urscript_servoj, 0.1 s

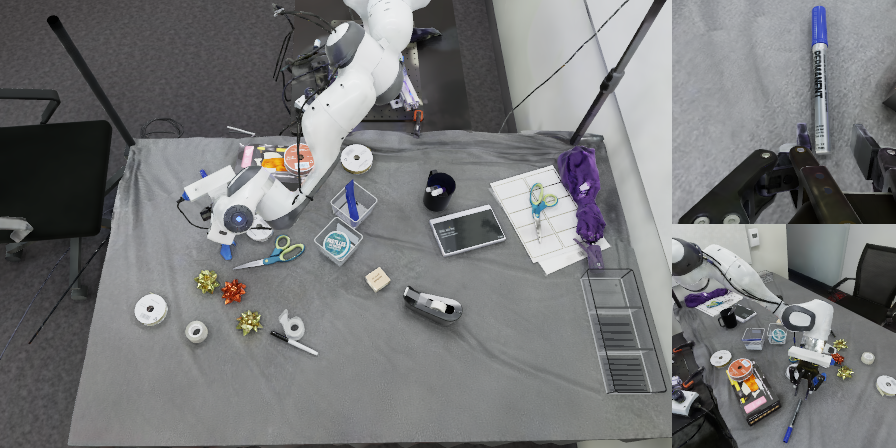R joints -2 73 -48 -74 12 114 -69, 468 -479 52, -56 -32 -77, -50 87 0, 36. Camera 1221 -157 1392, -45 1 -89, 1 100 0
servoj([-0.0349, 1.2728, -0.8377, -1.2835, 0.2172, 1.9852, -1.1972])
rq_move(149)

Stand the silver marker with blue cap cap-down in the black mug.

servoj([-0.0321, 1.2642, -0.8351, -1.3002, 0.2148, 1.9919, -1.2007])
rq_move(151)
